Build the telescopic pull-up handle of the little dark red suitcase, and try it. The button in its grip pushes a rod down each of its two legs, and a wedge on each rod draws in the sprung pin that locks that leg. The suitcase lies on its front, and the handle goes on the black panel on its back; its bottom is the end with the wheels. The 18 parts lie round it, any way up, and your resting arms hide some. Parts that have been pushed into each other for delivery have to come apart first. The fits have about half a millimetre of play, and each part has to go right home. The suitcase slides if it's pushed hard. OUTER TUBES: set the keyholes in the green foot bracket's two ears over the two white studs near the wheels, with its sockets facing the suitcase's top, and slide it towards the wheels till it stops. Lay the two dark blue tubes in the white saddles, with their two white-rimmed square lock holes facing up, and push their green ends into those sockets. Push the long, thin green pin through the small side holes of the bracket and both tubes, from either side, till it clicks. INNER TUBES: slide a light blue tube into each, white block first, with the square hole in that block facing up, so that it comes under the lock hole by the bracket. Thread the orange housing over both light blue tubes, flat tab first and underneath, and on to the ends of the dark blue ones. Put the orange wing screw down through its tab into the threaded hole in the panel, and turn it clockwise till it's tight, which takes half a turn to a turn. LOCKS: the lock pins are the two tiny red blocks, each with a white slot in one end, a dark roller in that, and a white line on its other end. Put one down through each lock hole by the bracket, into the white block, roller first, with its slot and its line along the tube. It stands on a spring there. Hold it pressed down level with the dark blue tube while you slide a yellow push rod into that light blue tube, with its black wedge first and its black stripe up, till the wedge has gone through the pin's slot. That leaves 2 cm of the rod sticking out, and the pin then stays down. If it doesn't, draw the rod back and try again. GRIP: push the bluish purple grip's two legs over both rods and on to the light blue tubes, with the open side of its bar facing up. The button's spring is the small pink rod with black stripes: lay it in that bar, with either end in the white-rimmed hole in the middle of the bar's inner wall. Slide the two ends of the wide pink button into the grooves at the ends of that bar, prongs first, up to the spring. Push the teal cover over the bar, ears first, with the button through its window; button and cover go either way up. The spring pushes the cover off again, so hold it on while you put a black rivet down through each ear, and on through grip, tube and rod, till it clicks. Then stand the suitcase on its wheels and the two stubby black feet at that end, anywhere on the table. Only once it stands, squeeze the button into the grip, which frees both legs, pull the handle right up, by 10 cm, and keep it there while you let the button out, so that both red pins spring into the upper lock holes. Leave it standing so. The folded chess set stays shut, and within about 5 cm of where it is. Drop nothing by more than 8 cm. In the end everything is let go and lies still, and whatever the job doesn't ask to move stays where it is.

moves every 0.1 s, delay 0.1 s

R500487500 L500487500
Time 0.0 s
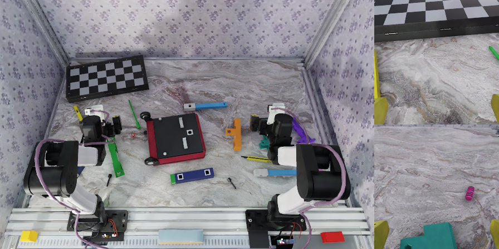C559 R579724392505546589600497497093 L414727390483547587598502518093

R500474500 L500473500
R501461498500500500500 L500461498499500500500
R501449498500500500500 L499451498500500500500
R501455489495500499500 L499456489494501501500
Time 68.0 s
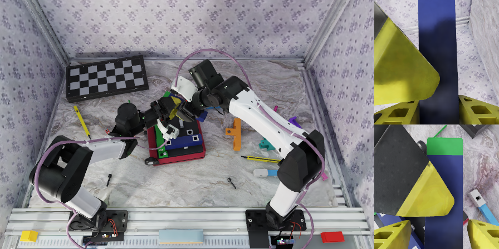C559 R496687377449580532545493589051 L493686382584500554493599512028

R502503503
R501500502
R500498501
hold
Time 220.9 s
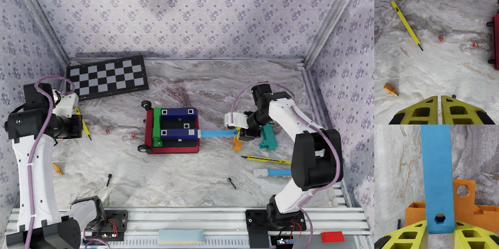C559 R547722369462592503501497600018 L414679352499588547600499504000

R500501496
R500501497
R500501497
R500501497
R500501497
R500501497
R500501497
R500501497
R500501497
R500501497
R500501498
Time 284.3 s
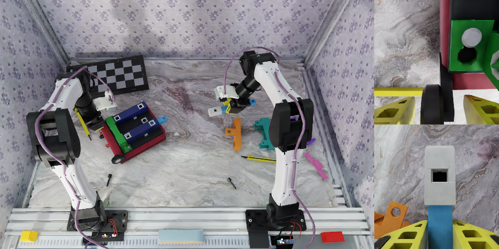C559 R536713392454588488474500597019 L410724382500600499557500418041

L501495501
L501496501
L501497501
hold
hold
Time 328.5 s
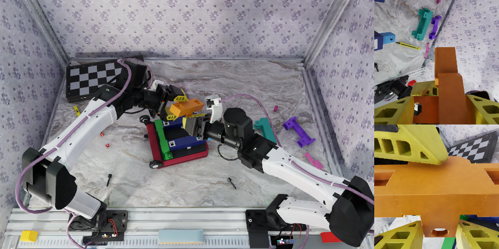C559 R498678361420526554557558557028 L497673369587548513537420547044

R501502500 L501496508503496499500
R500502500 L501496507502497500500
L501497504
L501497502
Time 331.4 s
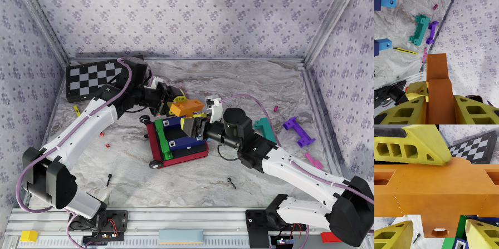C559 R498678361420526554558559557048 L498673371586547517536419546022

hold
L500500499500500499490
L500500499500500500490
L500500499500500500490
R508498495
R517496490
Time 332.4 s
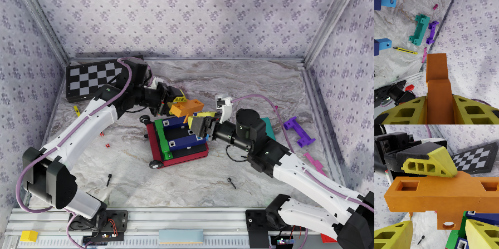C559 R506670357419519555555559560048 L498673371586547517536419546020

R512521490493500494500
R508523494494500494500
R505521496494500495500
R504519496495500496500
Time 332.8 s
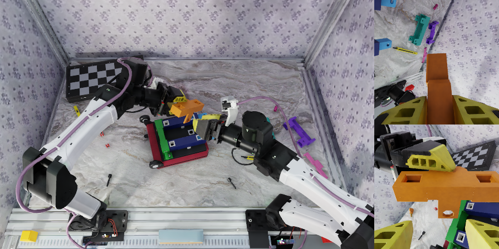C559 R507671355419522555556559559048 L498673371586547517536419546020

R504517497496500496500
R504516497496500497500
R503513497497500497500
R502507498
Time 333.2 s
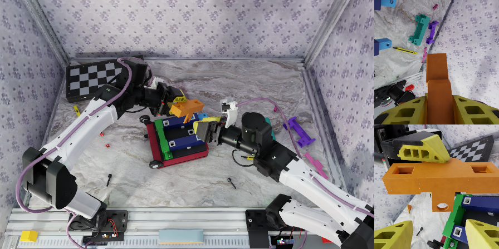C559 R508675354420525554557559557048 L498672371587547517536419546020

R501502499
hold
hold
hold
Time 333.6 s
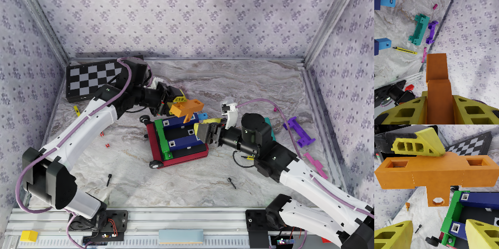C559 R509675354420526554558559557048 L498672371587547517536419546020

R509492508506499496500
R518483515511498492500
R528482526517496485500
R530480531521492481500
R531495534521486477500 L503501512505498506490
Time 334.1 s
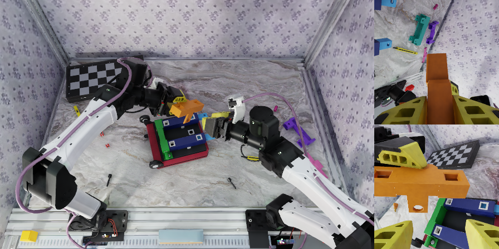C559 R517673361424528558564548561048 L498673371586547517536419546020

R531515534517483474500 L505503524510495512490
R532532530513479474500 L509507540516493523490
R532537526512476475500 L511514552520491531490
R532539521512474480500 L510525555521489539490
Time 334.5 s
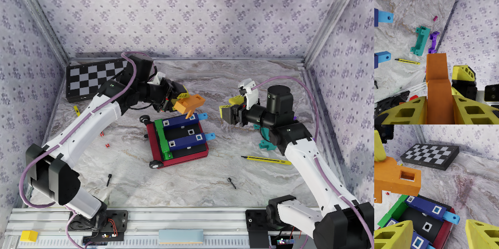C559 R531678375427539557567521571048 L501671376580554525543419539020

R532540517511473483500 L505534551520488544490
R531541511510473488500 L503537544519488547490
R531541508510474492500 L501538539519488549490
R529540503510475498500 L501539529518487550490
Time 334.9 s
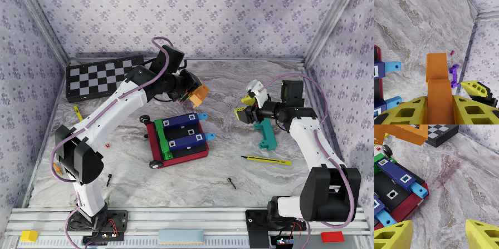C559 R547695383425550544552502585048 L509678390550574546571435527020

R528538500510476502500 L501540521518487551490
R525534498511478506500 L503542509519487552490
R523529498512481510500 L505543500520487553490
R518522497513485513500 L506543489522488550490
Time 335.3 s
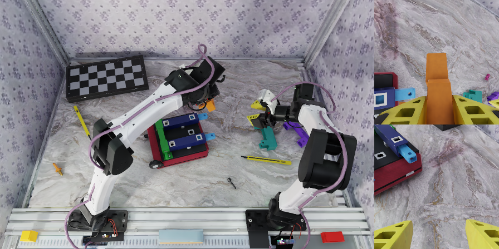C559 R559710386419547535536493593048 L518689392513578562591466523020

R515517497512489515500 L507541482523488547490
R509509498510493515500 L501535480522489540490
R507504501508495514500 L500526483523490532490
R501498500504497512500 L491518489519492525490
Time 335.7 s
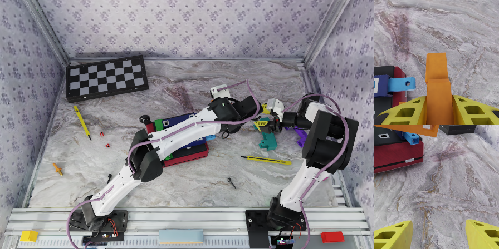C559 R565716386413536533529483594048 L529703381487565575597494522020

R498496500501498510500 L490511494517493520490
R495495497497499509500 L486505502513494515490
R496497498495500509500 L485504506509494513490
R496498498493500508500 L485504507506495512490
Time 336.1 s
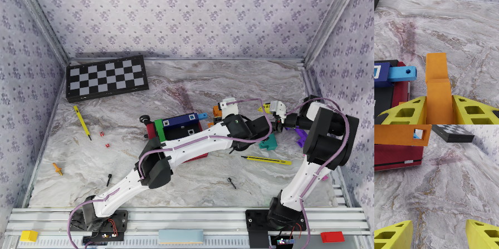C559 R566716387411532534527477593048 L530704379481556580597499524020

R496498498493500508500 L486506507505496512490
R497499498493500507500 L487508506504497512490
R497500497494500505500 L487508505504497512490
R498500497496500503500 L489507504503498510490
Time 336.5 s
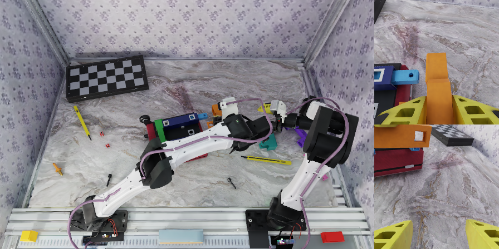C559 R565716387410528533528482594048 L529704379478554581597501526020

R499500498 L491504503502498508490
L494498502502499504490
L496496502
L497498501
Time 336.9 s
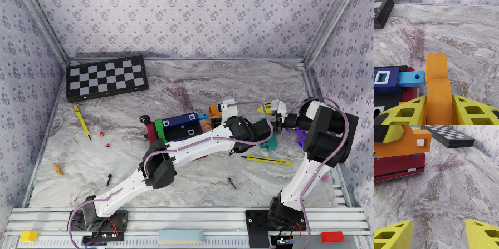C559 R565715386409527532529485595048 L527706380473550582596507527020

hold
hold
hold
hold
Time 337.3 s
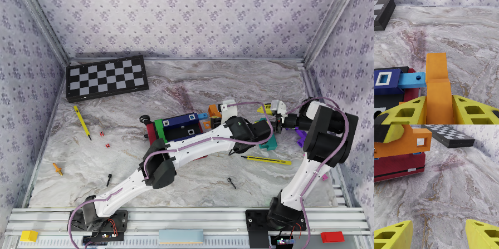C559 R565715386409527532529485595048 L526706380472550582596509527020

L500497500
L501496501
L501495500
L501495500
L501499502
L500504504499500499490
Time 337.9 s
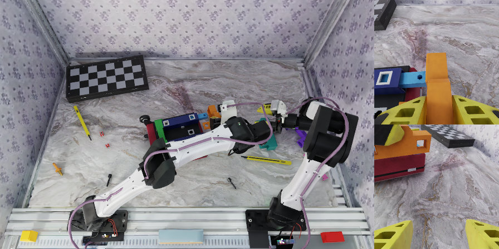C559 R565715386409527532529485595048 L526707380471550582596510528020

L500507505
L501507506
L502508503
L503504501
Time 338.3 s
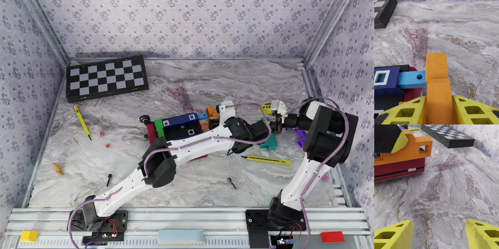C559 R565715386409527532529485595048 L525711381470550581595511529020

L503501500
L503499500500501497490
L503498500500501497490
L503499500500501497490
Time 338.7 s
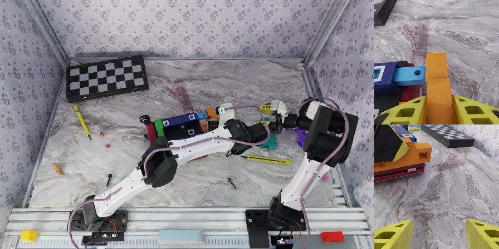C559 R565715386409527532529485595048 L524714381470550581595511529020

L503497500500501497490
L503496500500501497490
L504493500500501497490
L503493500500501497490
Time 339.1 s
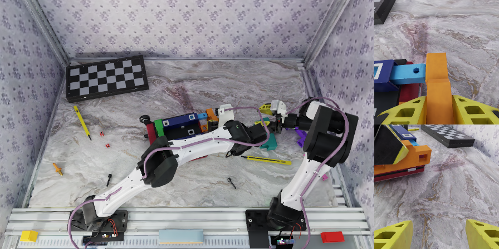C559 R565715386409527532529485595048 L524715381470550581595511529020

L503493500500501497490
L503493500500501497490
L503494500
L502497499
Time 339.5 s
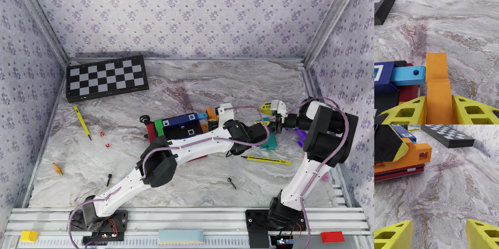C559 R565715386409527532529485595048 L525713382471550582595509528020

hold
L501503499
L500502500
L500502500
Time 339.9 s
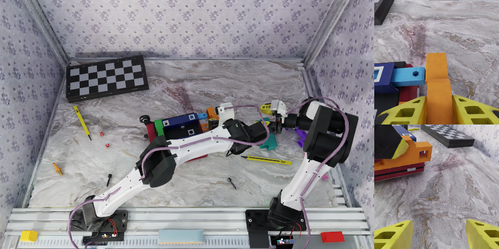C559 R565715386409527532529485595048 L525713381472550582596509528020

hold
hold
hold
L499500499
L497500499
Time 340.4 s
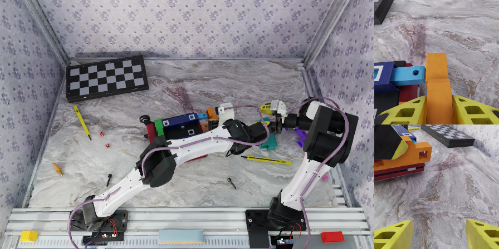C559 R565715386409527532529485595048 L525713381471551581596509528020

L496500499
L496499499
L497497499
L497497499
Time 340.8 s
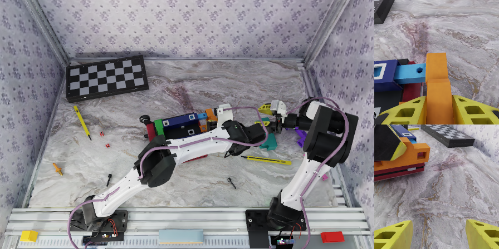C559 R565715386409527532529485595048 L523714381471551581595511528020

L497498499500499499490
L497499499
L496500499
L495500499
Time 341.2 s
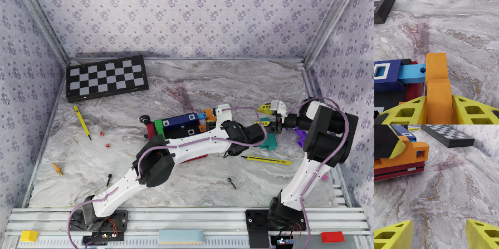C559 R565715386409527532529485595048 L522714380471551581595510528020

L496499500
L499498501
hold
hold
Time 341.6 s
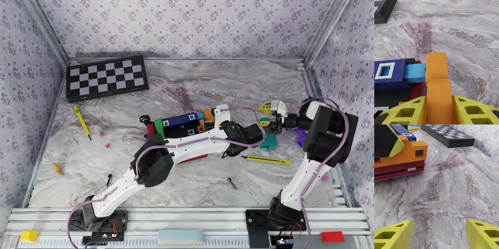C559 R565715386409527532529485595048 L521714380471551581595510528020

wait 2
L499499500
L498498499500500498490
L498499499
hold
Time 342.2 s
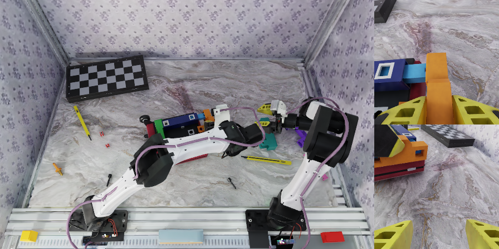C559 R565715386409527532529485595048 L521714380471551581595510528020

hold
hold
hold
hold
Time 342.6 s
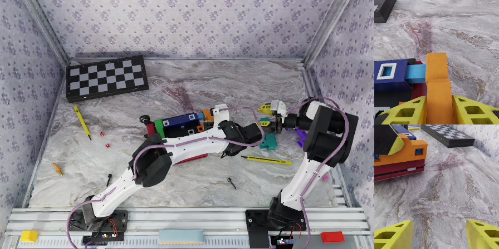C559 R565715386409527532529485595048 L521713380471551581596509528020

hold
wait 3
L498499500
L497499499
L497499499
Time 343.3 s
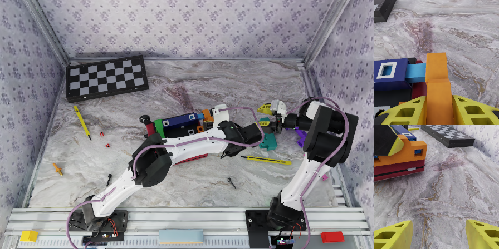C559 R565715386409527532529485595048 L520714380471551581596509528020

L498499499
L498500500
L498501499
L498500499
